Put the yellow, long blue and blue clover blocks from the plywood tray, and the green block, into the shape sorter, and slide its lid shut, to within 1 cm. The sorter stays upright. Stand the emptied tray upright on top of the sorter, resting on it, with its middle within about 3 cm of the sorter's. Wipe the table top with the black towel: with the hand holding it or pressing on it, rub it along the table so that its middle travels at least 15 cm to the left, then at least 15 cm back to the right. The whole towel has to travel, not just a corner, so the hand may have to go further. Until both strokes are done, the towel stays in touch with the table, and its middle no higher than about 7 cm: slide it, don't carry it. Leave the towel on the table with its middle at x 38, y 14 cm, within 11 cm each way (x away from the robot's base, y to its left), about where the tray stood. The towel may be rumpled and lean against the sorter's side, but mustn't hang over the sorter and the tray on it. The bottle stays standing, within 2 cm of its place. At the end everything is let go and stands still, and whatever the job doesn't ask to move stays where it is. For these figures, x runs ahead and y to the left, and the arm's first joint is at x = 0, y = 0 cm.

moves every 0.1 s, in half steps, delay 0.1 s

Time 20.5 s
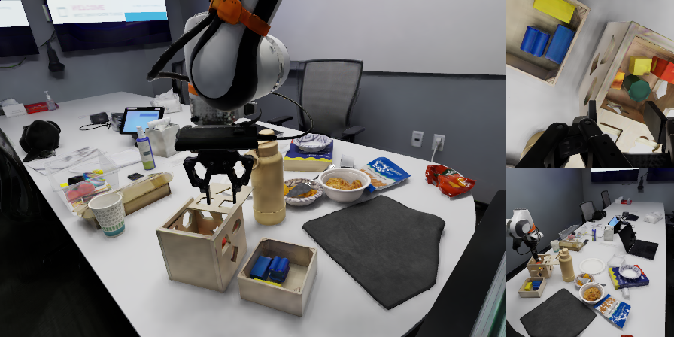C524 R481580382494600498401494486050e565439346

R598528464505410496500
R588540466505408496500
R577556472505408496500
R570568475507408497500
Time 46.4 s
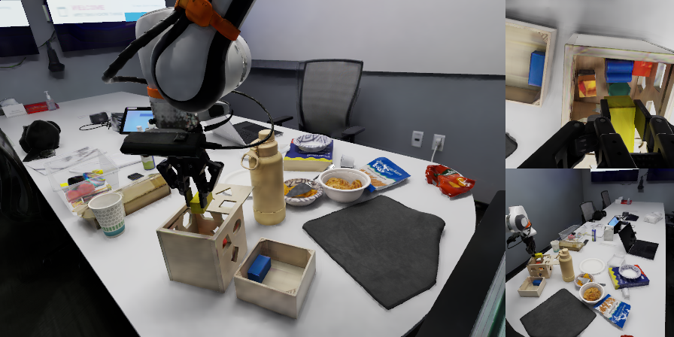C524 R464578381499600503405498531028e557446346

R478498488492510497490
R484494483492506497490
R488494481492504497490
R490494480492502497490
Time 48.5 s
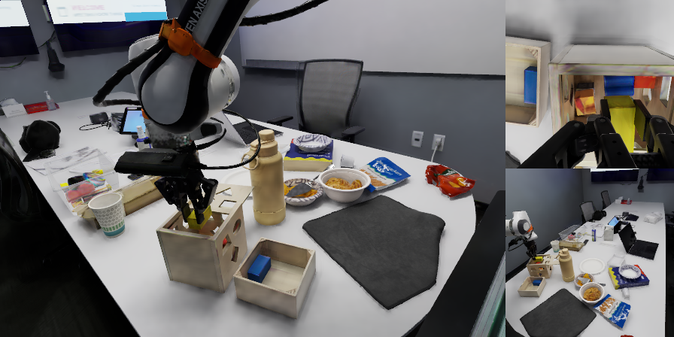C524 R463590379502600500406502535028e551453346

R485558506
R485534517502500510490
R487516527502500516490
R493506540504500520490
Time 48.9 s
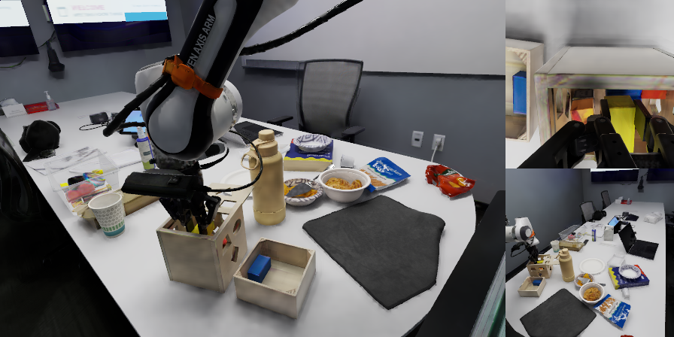C524 R462596380502600501406501535028e548458347

R501502545505500522490
R509500537506500519490
R511500528505500517490
R510496509503500512490
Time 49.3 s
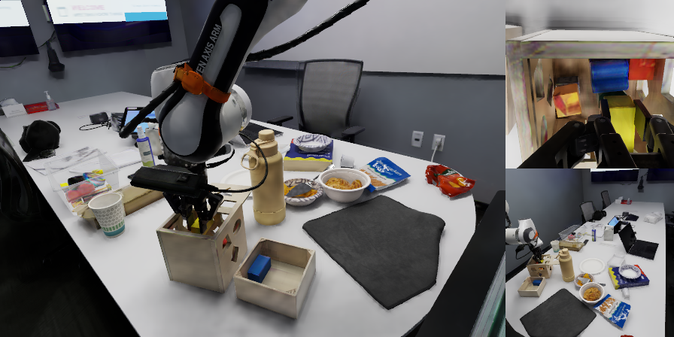C524 R461597387493600503407493535028e548458349

R508494499501500508490
R508504492499500507490
R508514492499500507490
R508522492499500507490
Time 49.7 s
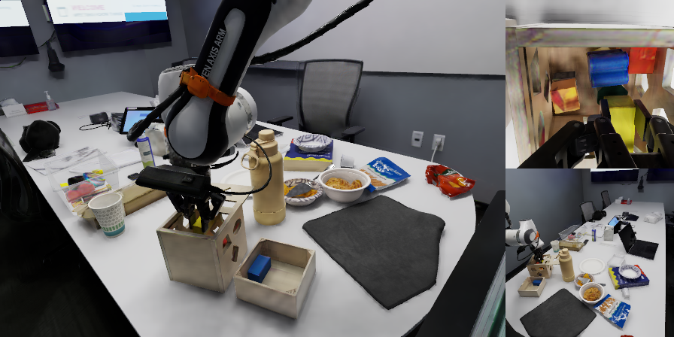C524 R462598388491600504407490535028e548458350

R506526493500500506490
R504522494
R502514495
R500506496
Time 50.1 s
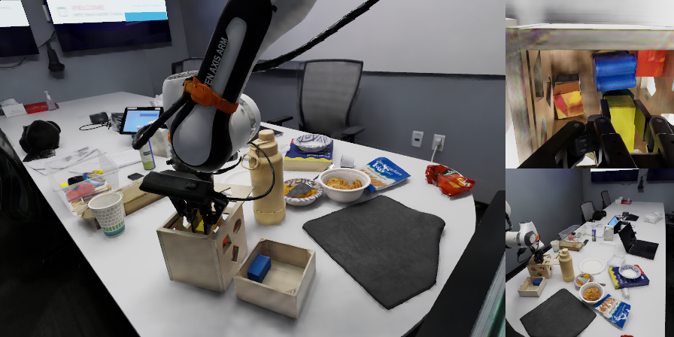C524 R463601388491599505407490535028e547459350

R498502494
R498500494498500505514
R500500496498500505509
R503500497499500503509
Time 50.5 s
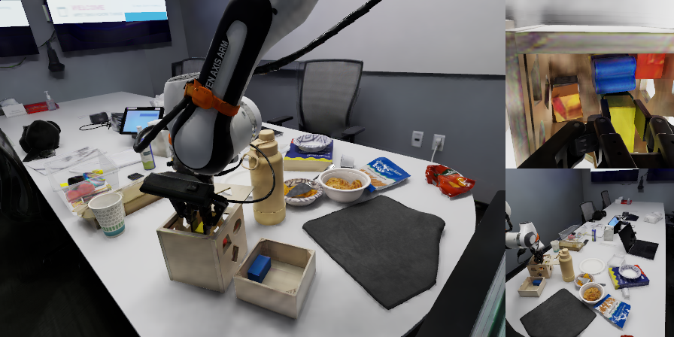C524 R462602388490599505407489535031e547460350

R504500498
R504498498
R503496497
R501496497
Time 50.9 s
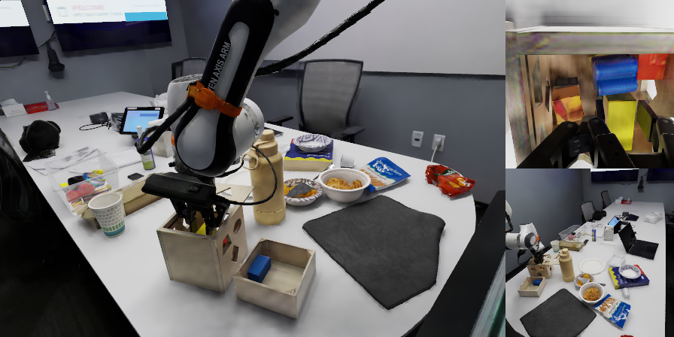C524 R462602388489599504407488535037e547460351

R502496499
R503496501
R503496501
R503496501
R517484495
R531474491
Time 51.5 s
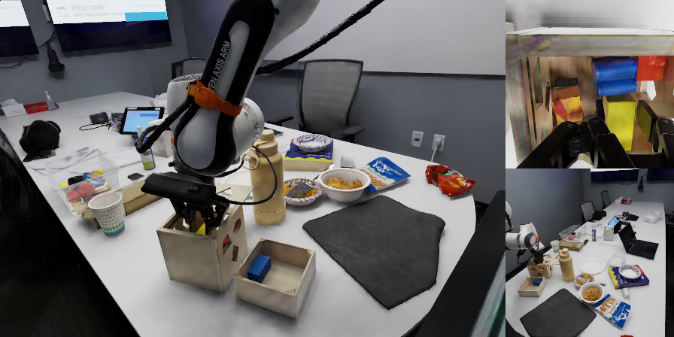C524 R462602387488599504407488535037e548458351

R528442490
R521412493
R514388496
R516374496
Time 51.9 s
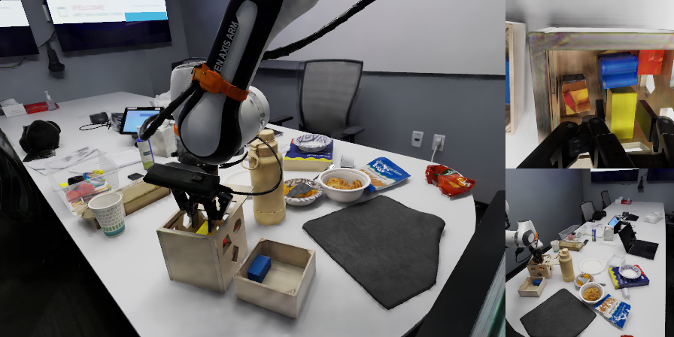C524 R464595386487599504407486535037e552453350

R536392487500484494534
R557416481501468491534
R588452466502444488531
R610480457501428487522
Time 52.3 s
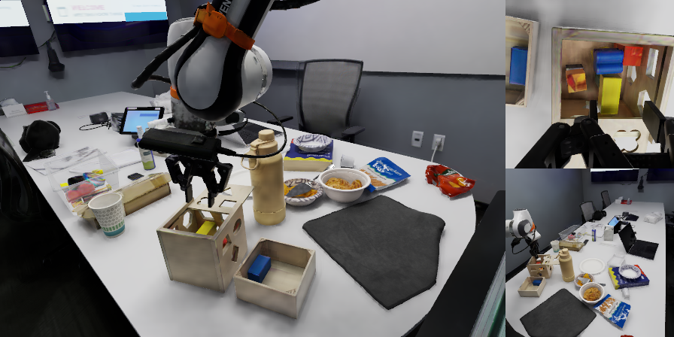C524 R468578384487599503404486523057e561443348

R620500450501416487514
R619508453502410488506
R602524460502408490500
R588536466503408492500
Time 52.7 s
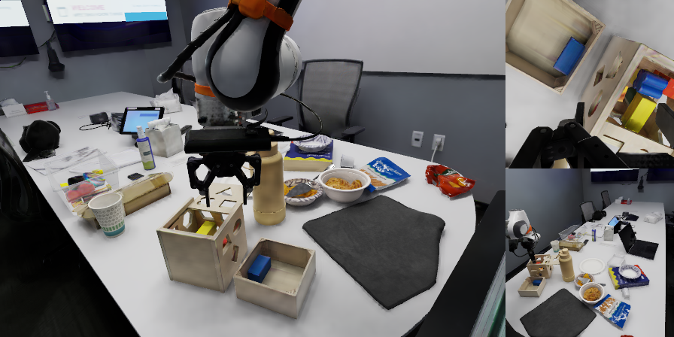C524 R485580377493600498403493479071e568437348

R565560475506408493500
R549582482507408495500
R528598490507410495500
R516612496505414496500
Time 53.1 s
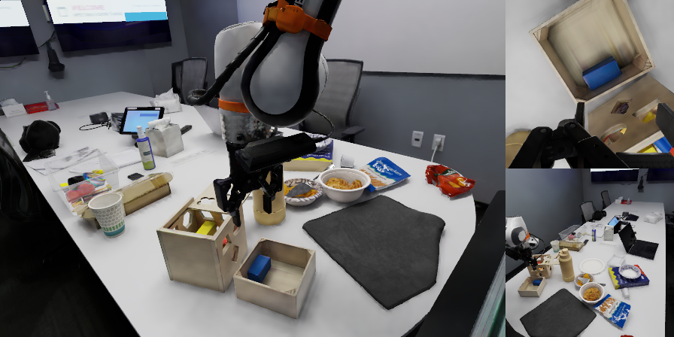C524 R496588372498600499423498436071e569437350

R501602502503432497500
R493586505502448499500
R484558509502470499500
R477534512503484501500
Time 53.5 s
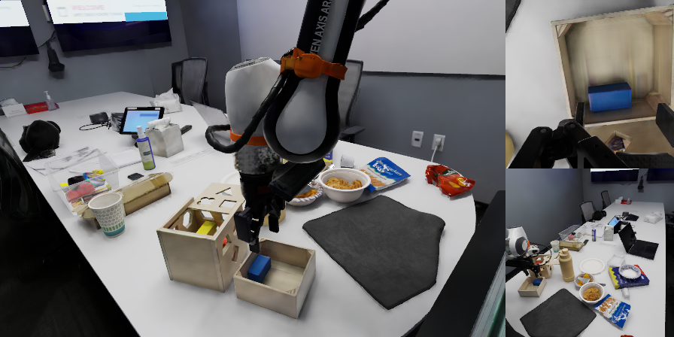C524 R499599371501600499444500417071e564442353

R473518513501494502500
R476510514
R478510514
R479512513
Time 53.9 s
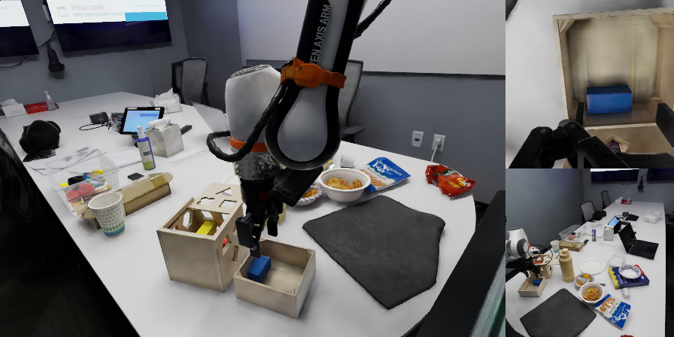C524 R498601371500600499448500415071e562444354

R483512511
R488512507
R494510502
R498504501
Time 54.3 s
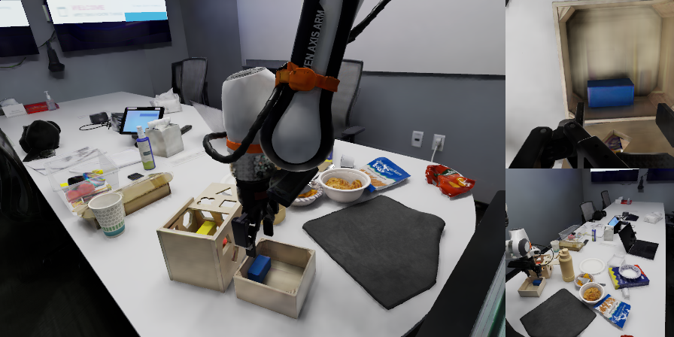C524 R496602373500600499448499415071e561445355

hold
R501496497
R502494499
R502496499
R502496499
R502496499
R502496499
R502496499
R502496499
R502496499
R502496499
R504496498
R504496498
R504498498
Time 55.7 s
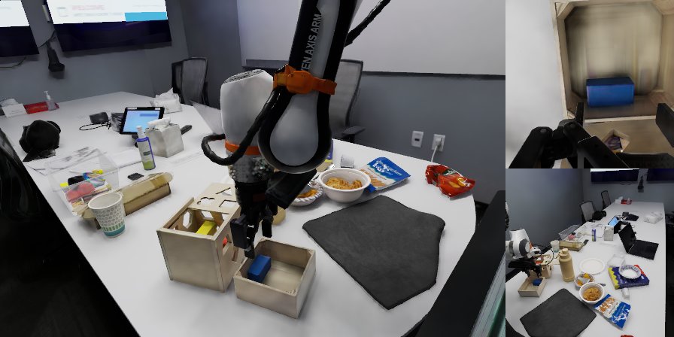C524 R496603373500600499448499415071e561446355

R506498498
R506500498
R506500498
hold
hold
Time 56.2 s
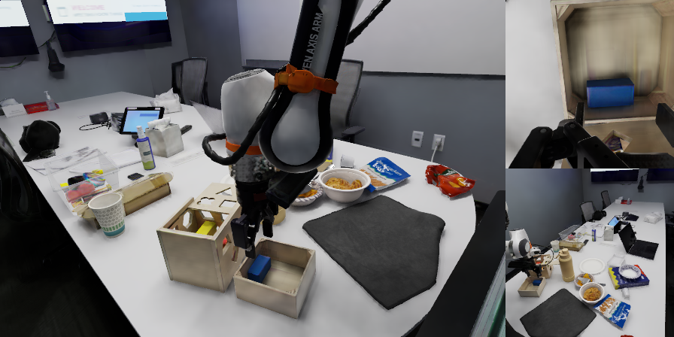C524 R496602372500600499448499415071e561445355

hold
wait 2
R496514502502492499500
R493528505502484499500
R493546505500486500500
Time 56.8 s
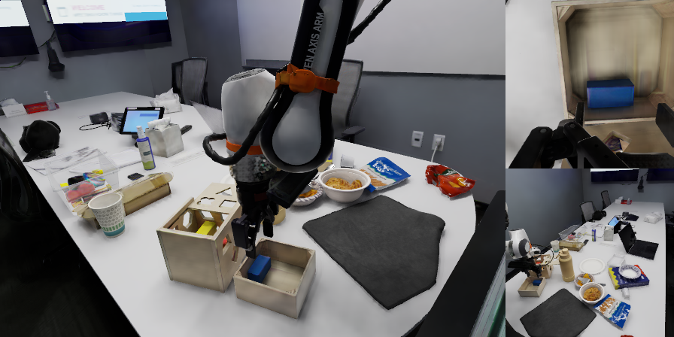C524 R496602372500600500449500414071e561446355

R493564505500490500500
R490578508500492500500
R487586510501494502500
R491582510501494502500
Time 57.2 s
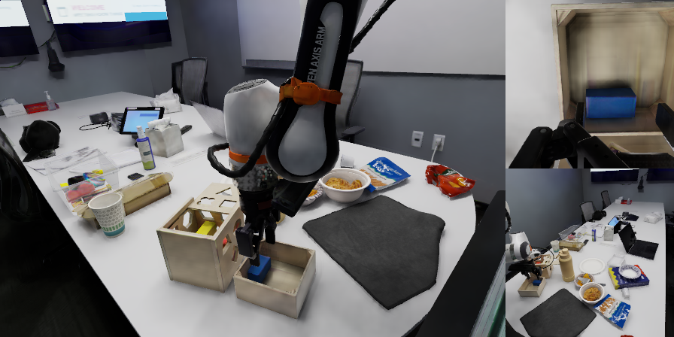C524 R498609371501600499452500412071e558449357

R494576507
R492556508
R489538509
R486524512503494501500
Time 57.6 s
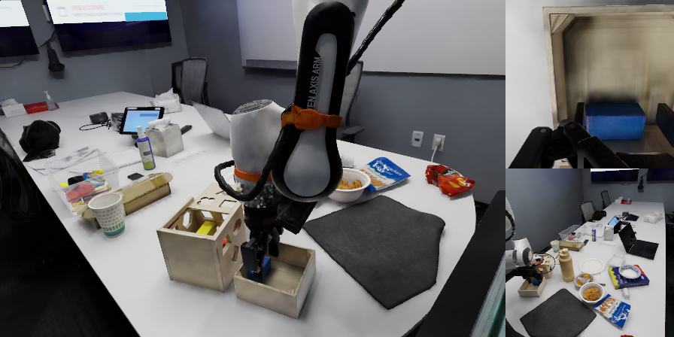C524 R499616371501600498452499412071e554454358

R486518512503494501500
R486516512
R489518509
R493516505
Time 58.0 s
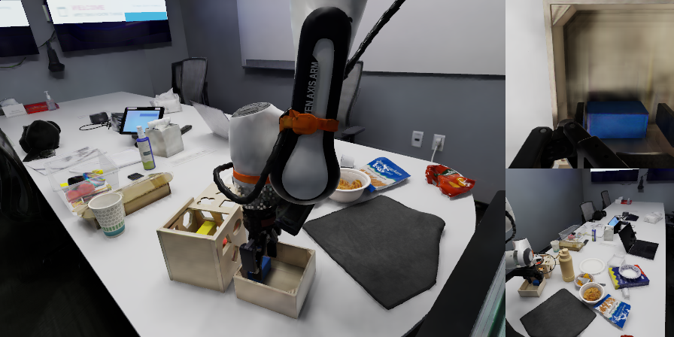C524 R497617372500600499453500411071e553455358

R496512502
R500506500500500500460
R500500500500502500460
R500496500500502500460
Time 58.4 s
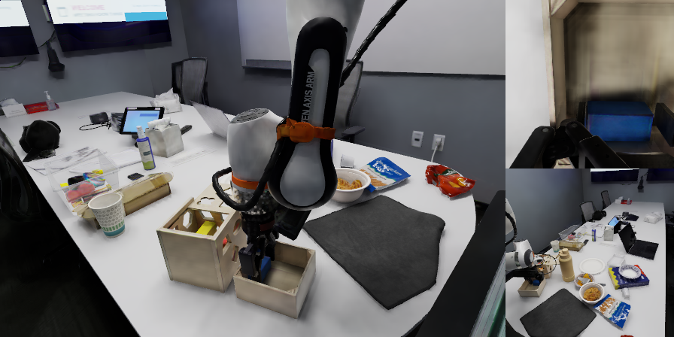C524 R497619372500600500454500411060e552457358

R502494499500502500460
R502494499500502500460
R502494499500502500460
R502494499
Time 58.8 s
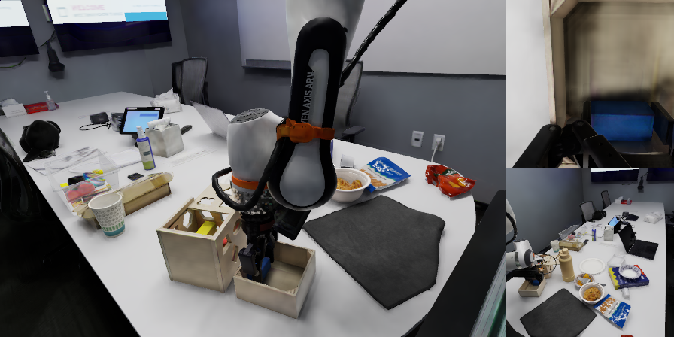C524 R497619372500600500454500411060e552457358

R502494499
R502494499
R502494499
R516484491
R528472484
R532450483
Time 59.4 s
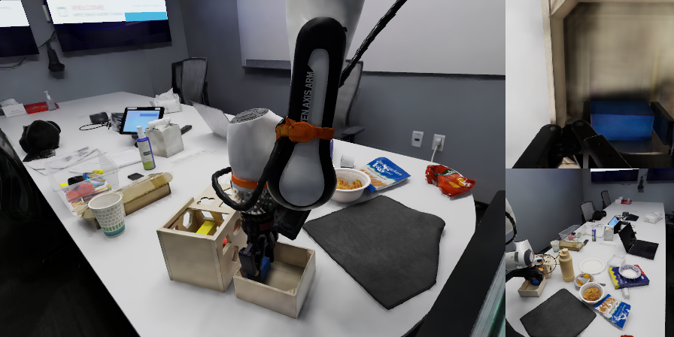C524 R497618372500600500454500411060e552456358

R534428482
R525400487
R521380489
R513370484498508496490
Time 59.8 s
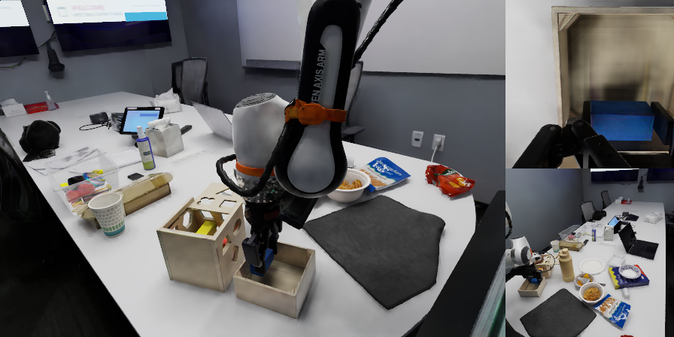C524 R499608371498600501453500412060e558448355

R508368482497516497490
R495372478496540495490
R485380474496562495490
R472392475498578494490
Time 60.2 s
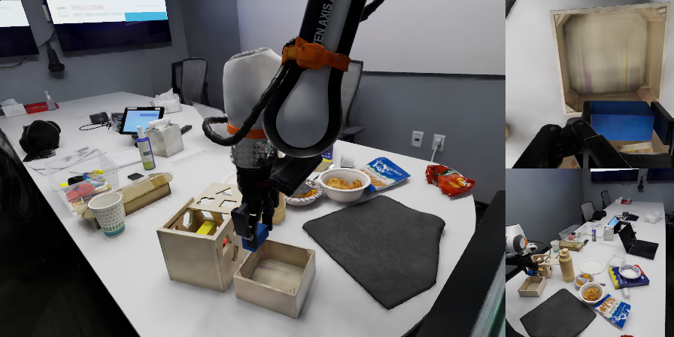C524 R496590370498600500440499420060e568438349

R460402471498584494490
R446422484498586494490
R435440499498586494490
R423468519498588494490
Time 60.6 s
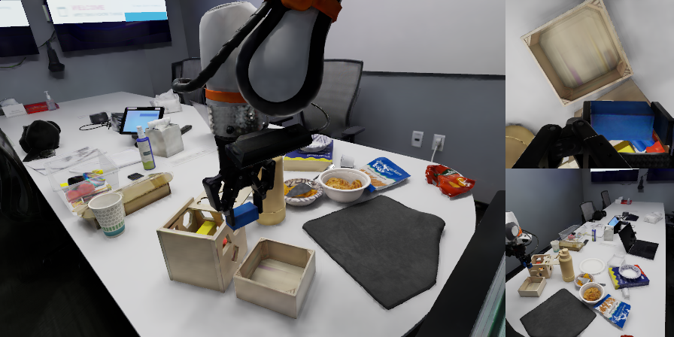C524 R488576366498600500413498451060e572433344

R416490533498588494490
R405512544498590494490
R395530550497590493490
R395540550499584492490
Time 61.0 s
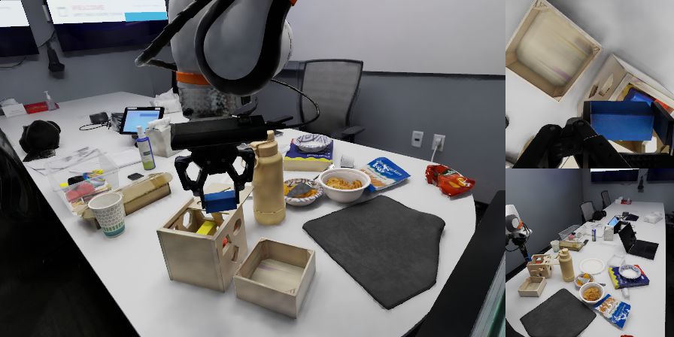C524 R476572370496600500400496494060e568436343

R394542548499580492490
R414538538499562492490
R432534530499548492490
R458526519499530492490
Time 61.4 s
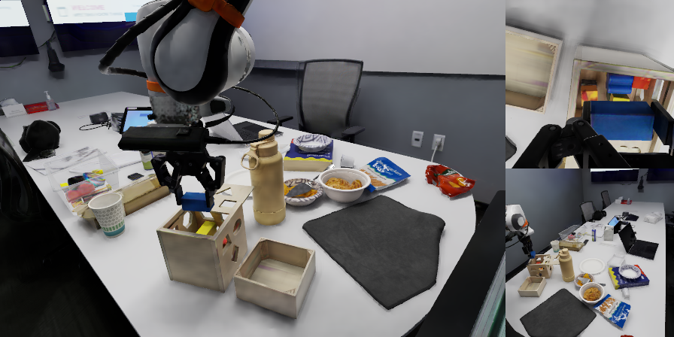C524 R463576376497600501404497527060e559443344

R478520514497518493490
R490516508498510494490
R499514507498506494490
R502514506500504494490
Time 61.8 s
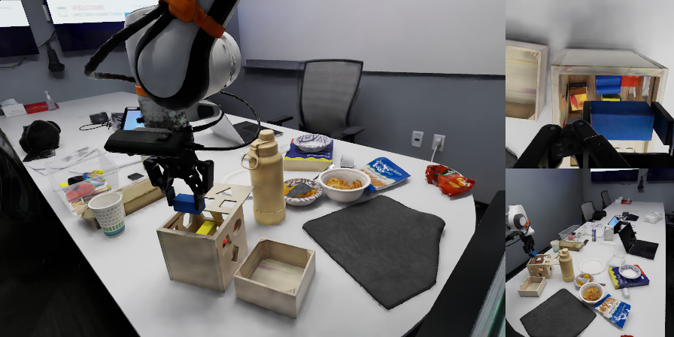C524 R460577377497600500406497533060e556447345

R504514505500504494490
R502512506500502494490
R500510504
R500506504
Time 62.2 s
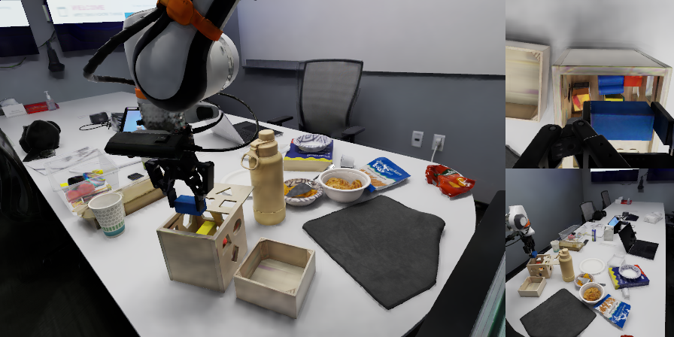C524 R461578377499600500406499535060e555447345

hold
hold
R503496501
R503496501
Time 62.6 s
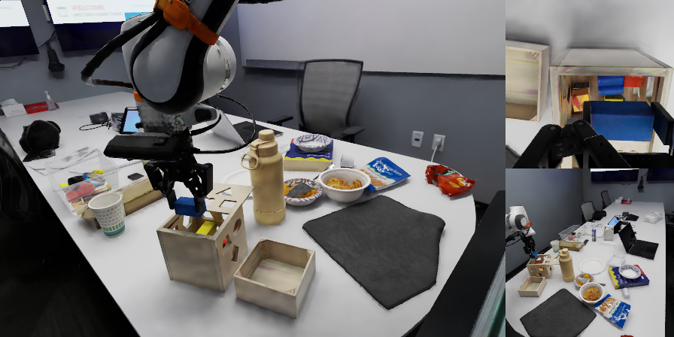C524 R460579377500600500406500535060e554449345

R503496501
R503498501
R503498501
R503498501
R503498501
R503498501
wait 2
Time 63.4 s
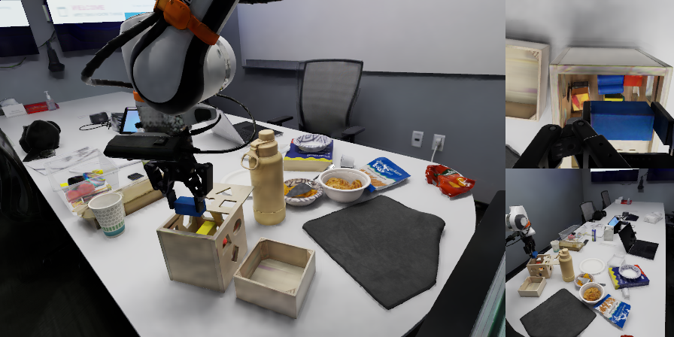C524 R460579378500600500406500534060e554449345

hold
R501498497
R501498497
R501498497
R501516497
R499534498
R499558498
R497580499
R494594500
R488600503
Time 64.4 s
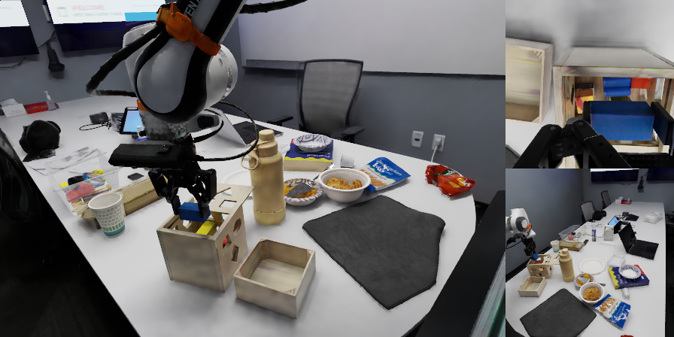C524 R462584377502600500406502534060e553451346

R484588502
R480572504500502506490
R476548504499502507490
R474528504499502507490
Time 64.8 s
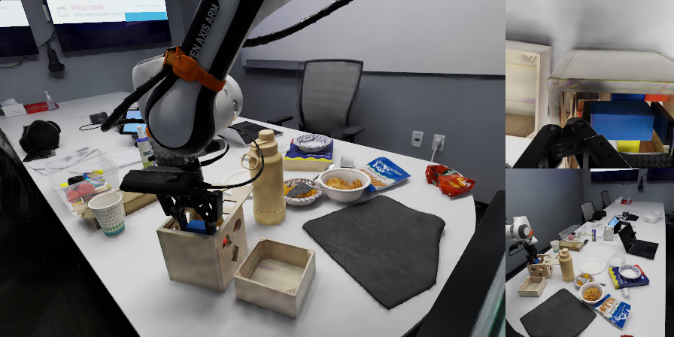C524 R464595377503600500406503534060e549456347

R476518504499502507490
R477512503499500507490
R478514500499500507490
R480514500499500507490
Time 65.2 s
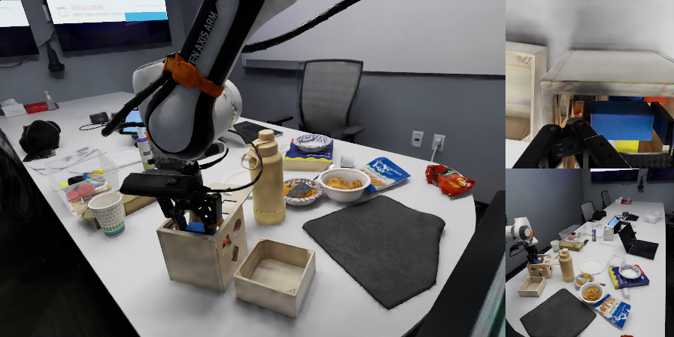C524 R462596378502600500406502535060e548457347

R485516500500500504514
R489514500499500503508
R494508500499500503508
R496502500
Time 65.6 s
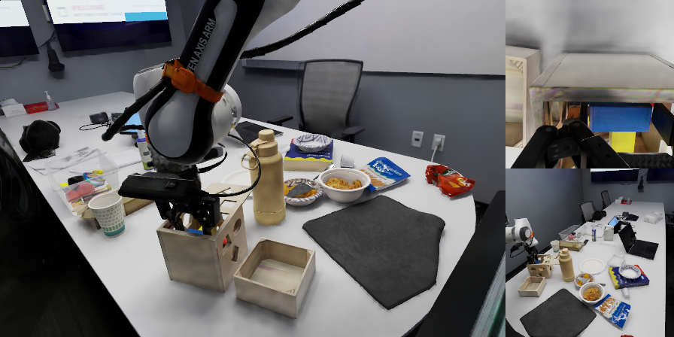C524 R461597378501600500406501535066e547458347

hold
hold
hold
R502498499
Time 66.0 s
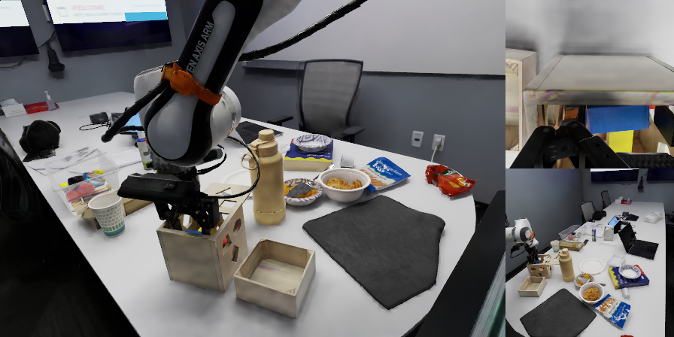C524 R460598378500600500406500535068e547459347

R504498498
R504498498
R504498498
R516486496
R529476492
R529444492
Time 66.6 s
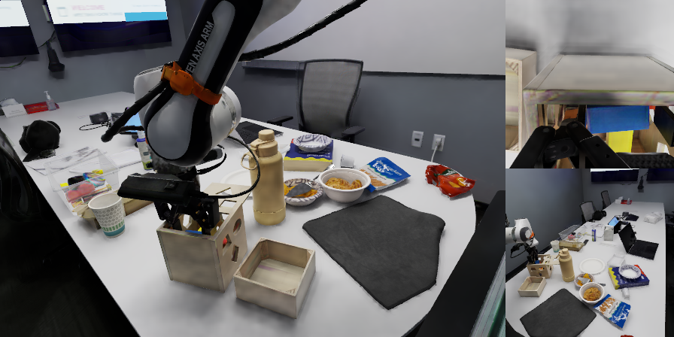C524 R460598378500600500406500535068e548458347

R527416493
R521394498
R522384502
R518404523500500494460
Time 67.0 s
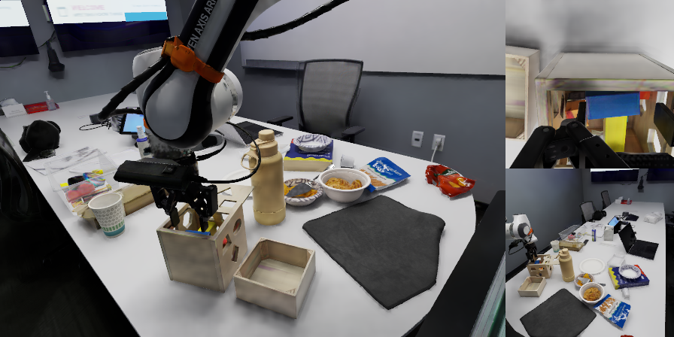C524 R460588378498600500406498535068e551453347

R514428544500500494460
R501460580501500493460
R484484608501500493460
R477502637500500494460
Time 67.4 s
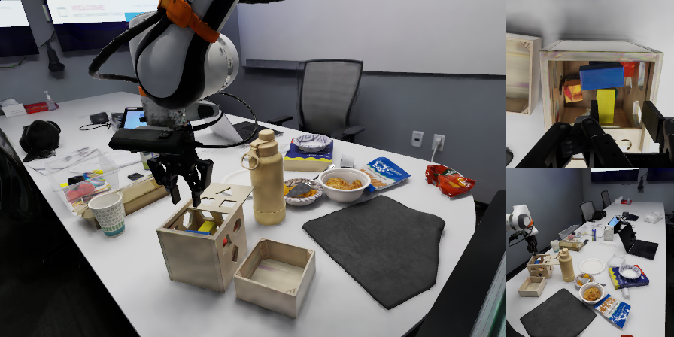C524 R459577384497600500406498535043e554449348

R473514654500500494461
R491530662500500494470
R510540660500500494479
R536548645500500494488
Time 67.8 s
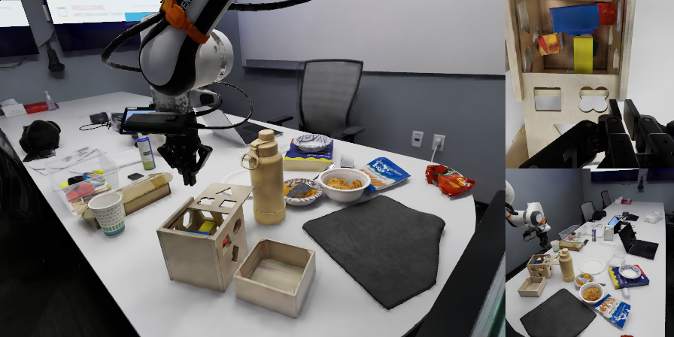C524 R458578409498600500406498535003e552456357

R555550633
R560544609
R555538592
R538526565
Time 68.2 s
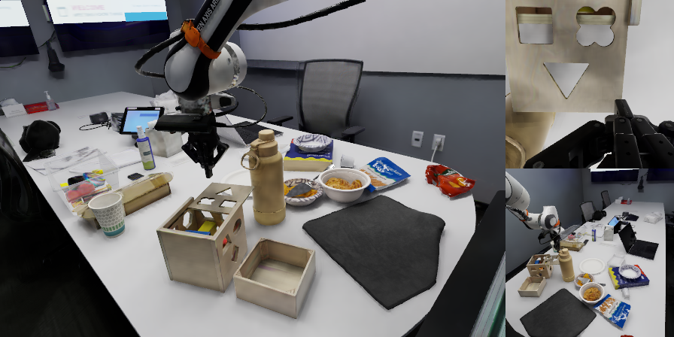C524 R468584428499600500406499535000e552462365

R525520546
R510512524
R501508513
R496506506
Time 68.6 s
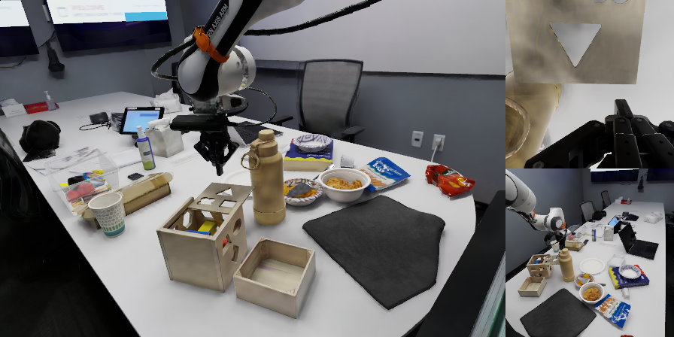C524 R471586433499600499406500535000e553463368

R496506506
R498506505
R498506505
R500506504
R499504503
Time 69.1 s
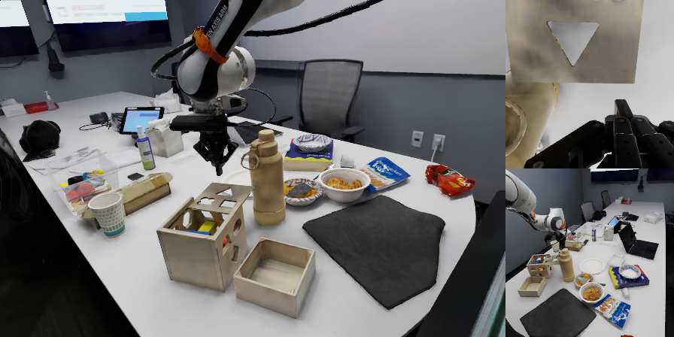C524 R471586433499600499406500535000e553464369

hold
hold
hold
R503498497
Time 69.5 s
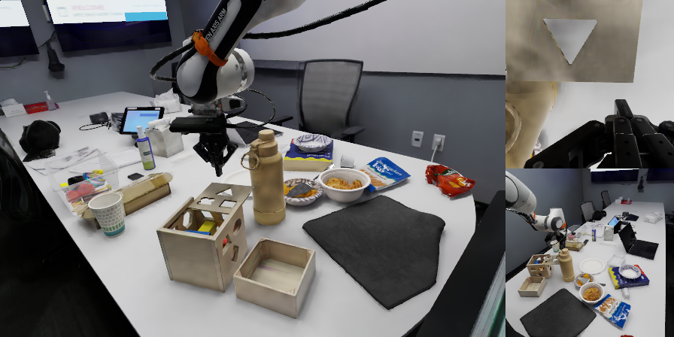C524 R470587434500600500406500534000e552464368

R504498498
R506498498
R504498498
R504498498
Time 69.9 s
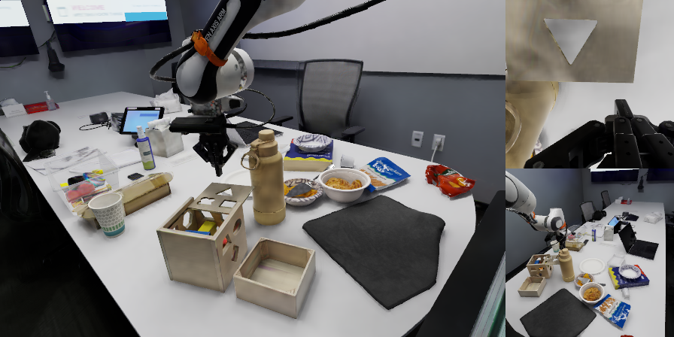C524 R470587434500600500406500534000e552464368

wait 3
R498516501
R494534502
R487548490
R480558478
